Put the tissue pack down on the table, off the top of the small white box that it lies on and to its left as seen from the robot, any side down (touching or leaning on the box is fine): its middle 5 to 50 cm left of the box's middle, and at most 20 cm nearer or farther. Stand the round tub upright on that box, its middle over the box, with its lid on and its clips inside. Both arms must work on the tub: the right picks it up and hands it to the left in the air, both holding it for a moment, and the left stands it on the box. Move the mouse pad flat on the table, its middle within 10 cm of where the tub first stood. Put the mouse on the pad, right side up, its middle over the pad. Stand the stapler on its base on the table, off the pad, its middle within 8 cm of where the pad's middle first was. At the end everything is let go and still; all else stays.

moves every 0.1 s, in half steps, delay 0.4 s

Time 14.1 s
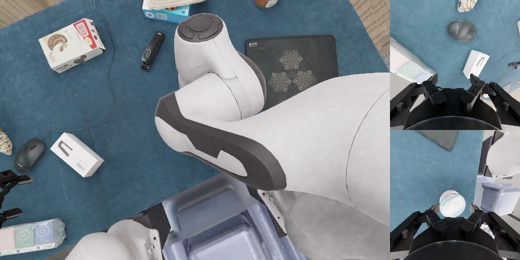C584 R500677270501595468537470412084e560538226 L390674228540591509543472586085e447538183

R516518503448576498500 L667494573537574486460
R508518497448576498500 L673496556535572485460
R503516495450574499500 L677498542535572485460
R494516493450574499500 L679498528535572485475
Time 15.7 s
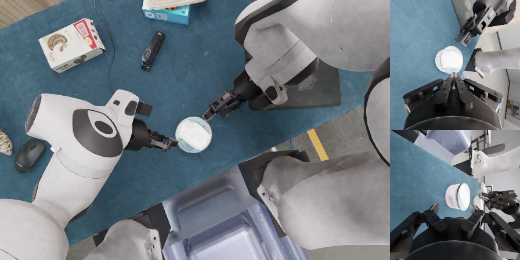C584 R507689275436558450444420478085e553543258 L482679257563577488569438463001e451538190

R493486497 L504498520
R495488497 L503500517
R496490498 L502502510
R498492499 L502504505
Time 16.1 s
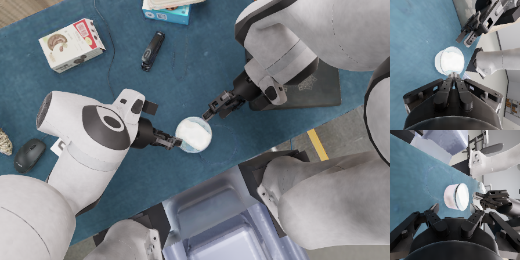C584 R506688275435556449445419481085e553543258 L483682258564576487568437462001e450539196

R498492499
R501496498
R502498496
R503500495
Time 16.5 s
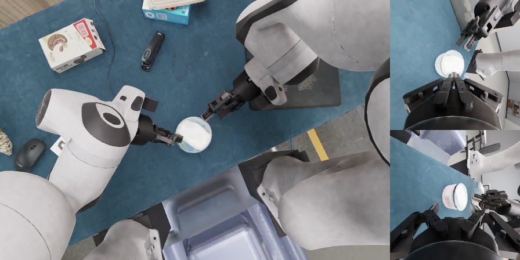C584 R506687275434555449445418483085e553543257 L484681260564576489567437461001e449539197

R503502497
R503502499
hold
hold
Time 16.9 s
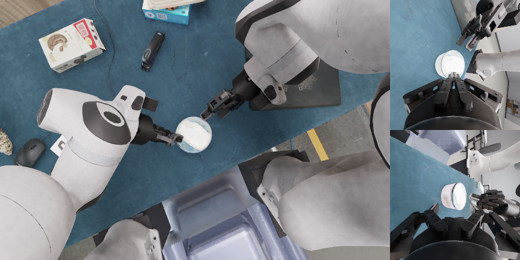C584 R505686275434555450445418482085e553543256 L484682260565575488567437461001e449539198

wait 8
R495508496 L498506499
R487514490 L499514497
R481518484 L499524497
R475524477 L500532496
R475528473 L500544491
R476532471 L501552489
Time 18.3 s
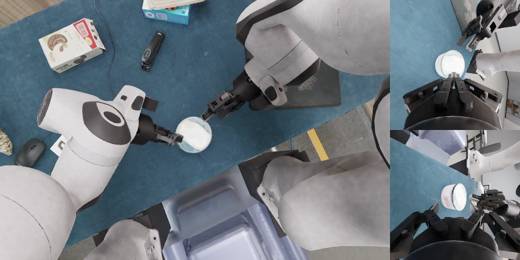C584 R505686274434555450445418482085e553543256 L484682261565575489567437461001e449539198

R484530477 L500558491
R490528484 L501560494
R496524489 L502548496
R497522492 L501550494
